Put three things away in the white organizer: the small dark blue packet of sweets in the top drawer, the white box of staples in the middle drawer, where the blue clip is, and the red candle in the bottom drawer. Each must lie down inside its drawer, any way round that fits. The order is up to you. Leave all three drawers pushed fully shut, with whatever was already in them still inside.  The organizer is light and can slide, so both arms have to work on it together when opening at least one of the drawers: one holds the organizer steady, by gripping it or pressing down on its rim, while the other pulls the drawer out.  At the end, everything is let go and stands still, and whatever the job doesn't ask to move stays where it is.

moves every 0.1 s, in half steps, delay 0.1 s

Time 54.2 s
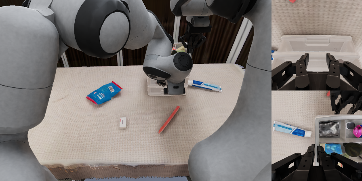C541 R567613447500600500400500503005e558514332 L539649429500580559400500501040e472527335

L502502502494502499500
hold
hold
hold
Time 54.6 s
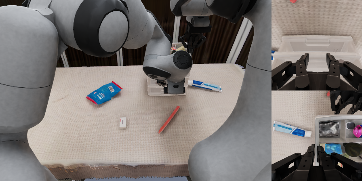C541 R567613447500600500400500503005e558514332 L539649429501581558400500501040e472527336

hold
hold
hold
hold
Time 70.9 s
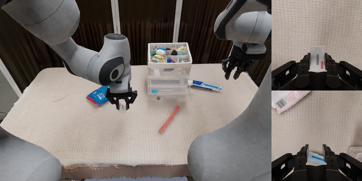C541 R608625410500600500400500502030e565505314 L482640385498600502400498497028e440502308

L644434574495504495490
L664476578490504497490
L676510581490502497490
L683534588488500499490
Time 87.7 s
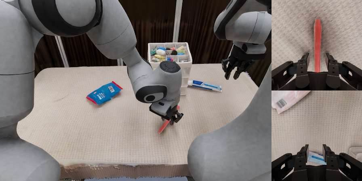C541 R608625410500600500400500502030e565505314 L534666382508599511420500560036e459522339

R500500500500500500510 L498496500500500500464
R500500500500500500510 L498496500500500500466
L498496500500498500481
L498496500500500500487
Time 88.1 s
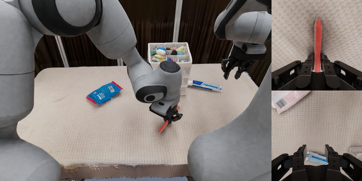C541 R608625410500600500400500502039e565505314 L534665382508599511420500560013e459522339

L498498500500500500487
L498498500500500500487
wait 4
L496500498
L496500498
L496484498
L496468498
L496432498
L493404495
L478398501497504506490
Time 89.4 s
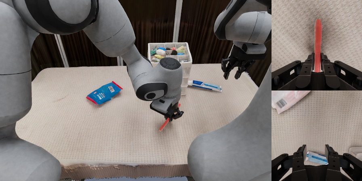C541 R608625410500600500400500502040e565505314 L535662383509599512420501560013e458520338

L463404506499508508490
R484506498502500500500 L425426523500524518490
R468514498506500501500 L395448536497540528490
R426528495518500500500 L365464552498552536490
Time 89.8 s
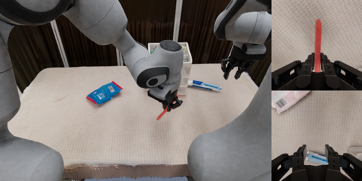C541 R608625410500600500400500502040e565505314 L532647385507599512422498562013e451513330

R388540491526500501500 L351470563499558540490
R350542490534502502500 L347472568498546530490
R330538490536502502500 L347470570499534522490
R327528499538502503500 L351470569501522512490
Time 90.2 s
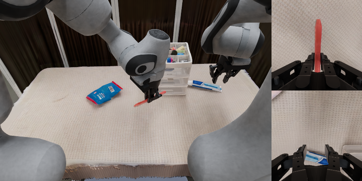C541 R593633412502599514400502501040e562505312 L508642397491599513443484581013e445509325

R330520510538502505500 L355472565501514508490
R339516519536502504500 L381474552500508504490
R344516526536502502500 L406478541500506500490
R358518529532502502500 L443486523
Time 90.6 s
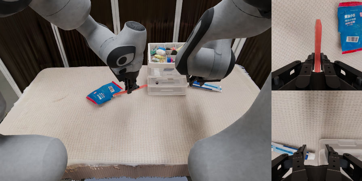C541 R567637414501594534400501501040e557504312 L485638408486598515448480583013e440507322

R367526530530500502500 L466490512498504496490
R394530530524500499500 L488496503497504496490
R416530528518500498500 L500498498497504496490
R449526524512502497500 L504498497497504496490
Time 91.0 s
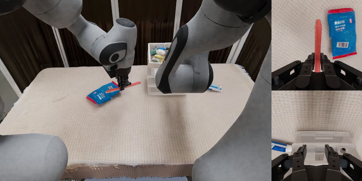C541 R546638418499587549400499501040e550506316 L478636412486598515449480583013e438506321

R471518523508504497500 L504498497498504498490
R491510523506504499500 L504498497
R499506522 L504498497
R502504520 L504498497
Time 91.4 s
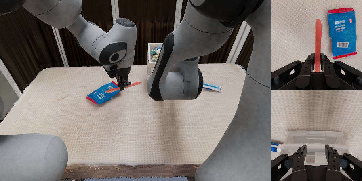C541 R540641418500585553400499500040e545508320 L478636411486598515449480584013e438506321

R502504516 L504498497
R502506516 L502500496
R502506516
R502506514
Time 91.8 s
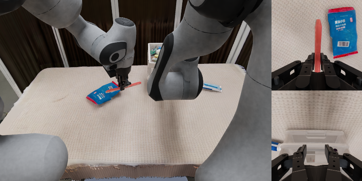C541 R540640419500584554400499501040e545508321 L478636411487598514450481584013e438506320

R503506510
R499506506
R498502502
R496500498
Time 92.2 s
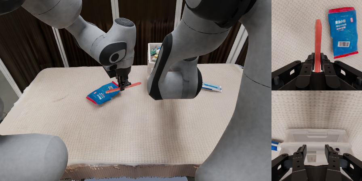C541 R541641421501584554400500502040e544509322 L479636411487598514450481584013e438506320

R496498498
R498496496
R500496496
R500496496
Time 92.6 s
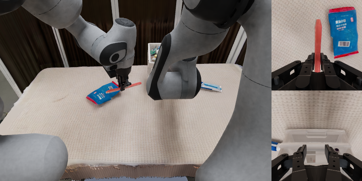C541 R540642421501584554400500502040e544510323 L479636411487598514450481585013e438506320

R500496496
R500496496
R500496496
R500496496
R498516498
R498536498498500500500
R498566498
R496594500496502500500
R498600502
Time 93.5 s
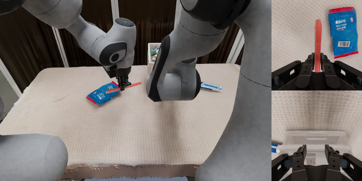C541 R540643421501584554400500502040e543510324 L479636411487598514450481585013e438506320

R495602509
R492592517
R492574519
R492556529
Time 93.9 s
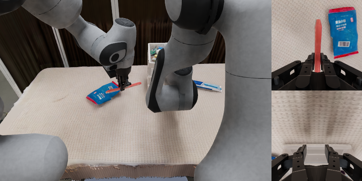C541 R541656419503585552400501504040e540517334 L479636411487598514450481585013e438506320

R492542535
R492526535
R492518535503498504500
R492516533
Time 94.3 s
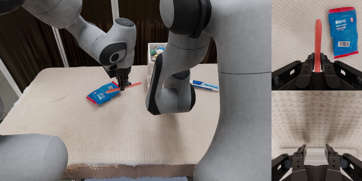C541 R541662422504585553400502505040e539522340 L479636411487598514450481585013e438506320

R492516529
R493516527
R493518527
R493518527
